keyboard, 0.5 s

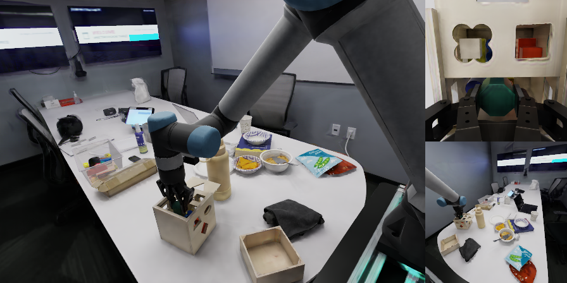R -150 458 528, -1 100 0, 85 1 -53, 35. Camera 589, -4 42 91, 100 9 0

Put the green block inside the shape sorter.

> f8 z13
